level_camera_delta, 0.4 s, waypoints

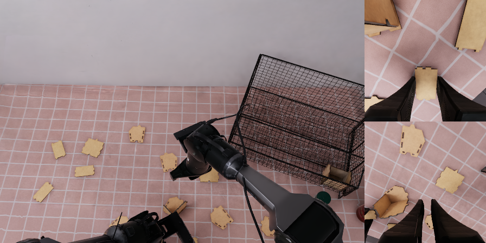R 38 834 288, -3 100 1, 89 2 46, 12. L -72 927 121, -1 100 1, 50 1 -86, 30. Camera 939, 0 88 47, 100 -1 0

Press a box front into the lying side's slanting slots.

R500500500500500500499 L498482500500499501489
